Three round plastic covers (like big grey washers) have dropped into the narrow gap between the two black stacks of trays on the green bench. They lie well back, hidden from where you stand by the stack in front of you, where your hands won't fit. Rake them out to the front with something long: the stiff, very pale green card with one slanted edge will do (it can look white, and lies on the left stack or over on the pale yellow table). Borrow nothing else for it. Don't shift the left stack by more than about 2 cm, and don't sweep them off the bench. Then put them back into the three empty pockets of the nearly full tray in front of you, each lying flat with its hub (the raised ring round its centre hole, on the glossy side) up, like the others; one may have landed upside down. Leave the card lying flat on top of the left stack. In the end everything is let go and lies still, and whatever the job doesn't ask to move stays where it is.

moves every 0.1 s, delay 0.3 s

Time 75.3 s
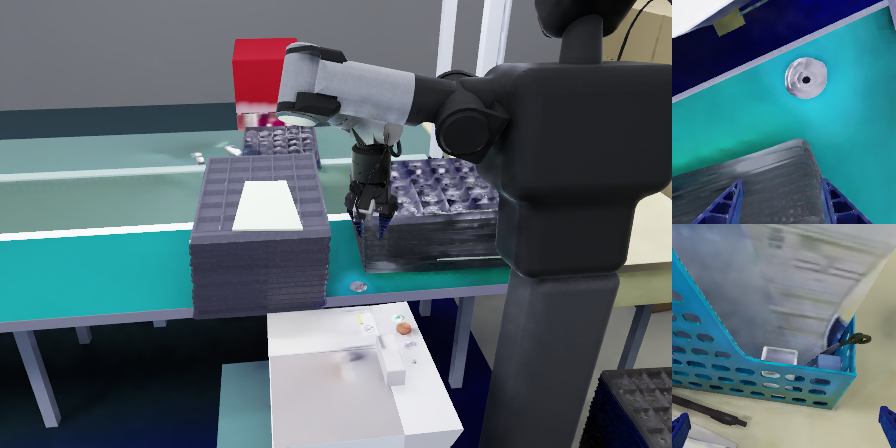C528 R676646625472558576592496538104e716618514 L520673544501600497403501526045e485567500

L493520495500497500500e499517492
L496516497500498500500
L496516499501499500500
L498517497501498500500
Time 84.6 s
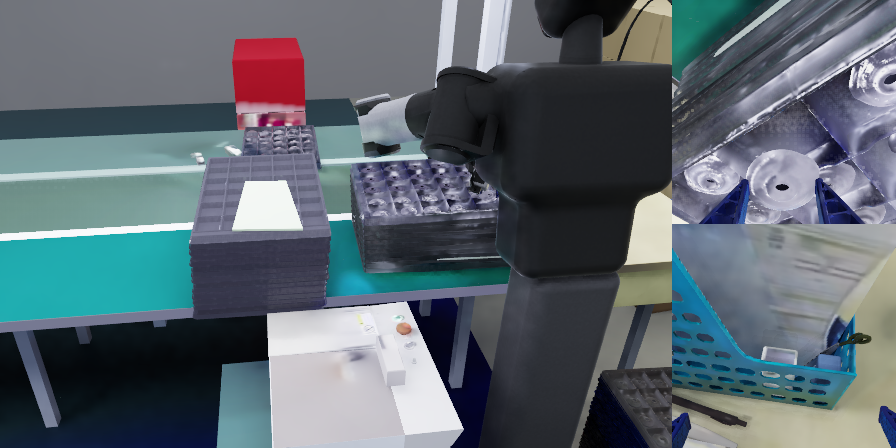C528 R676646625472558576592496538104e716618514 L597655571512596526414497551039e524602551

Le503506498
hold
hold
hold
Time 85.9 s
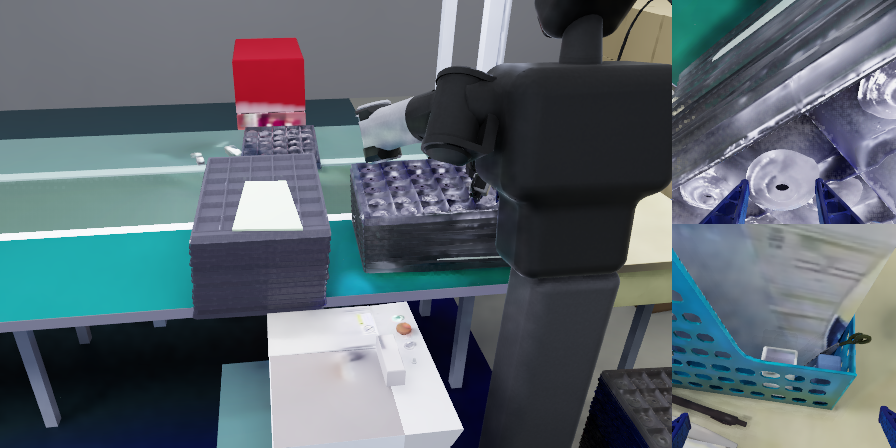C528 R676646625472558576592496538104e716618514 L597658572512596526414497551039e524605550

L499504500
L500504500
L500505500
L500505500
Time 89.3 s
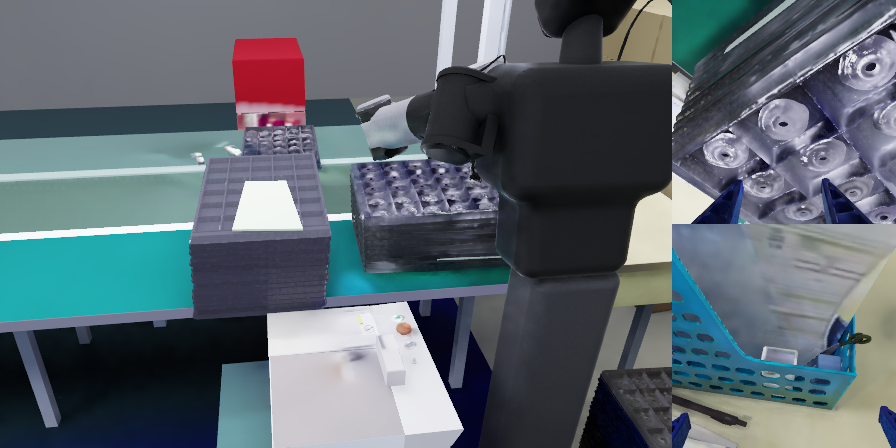C528 R676646625472558576592496538104e716618514 L596646568512596526414497551046e526603552

hold
hold
hold
hold
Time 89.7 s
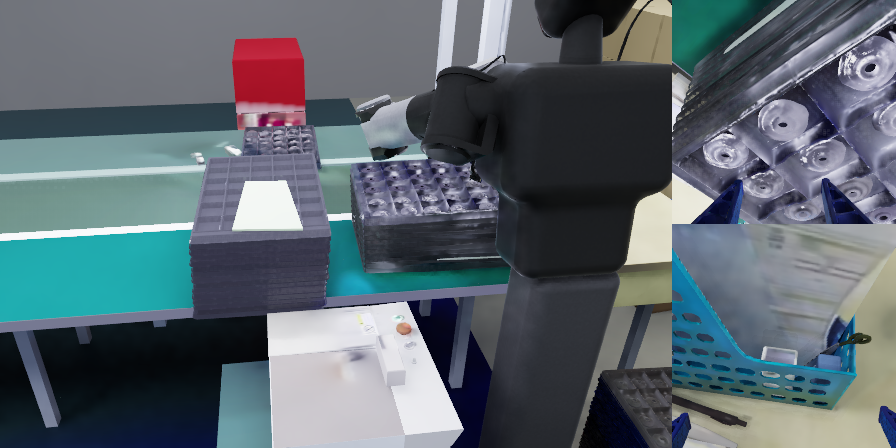C528 R676646625472558576592496538104e716618514 L595646568512596526414497551046e526603552

hold
hold
hold
hold
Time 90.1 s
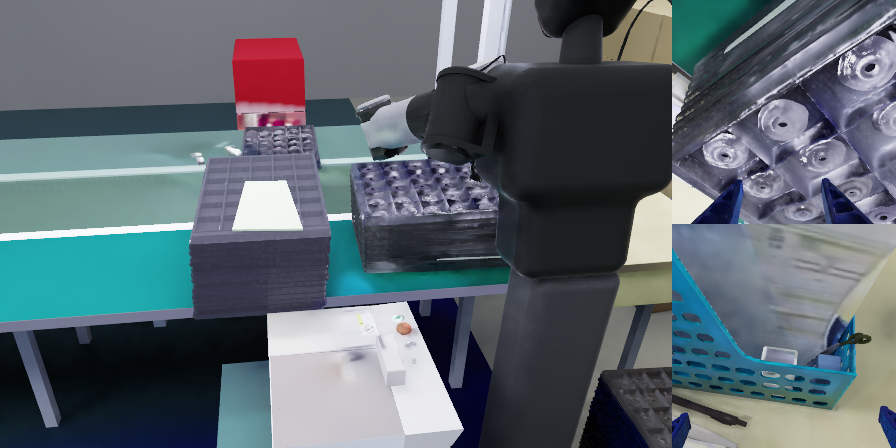C528 R676646625472558576592496538104e716618514 L595646568512596526414497551046e526603552

done
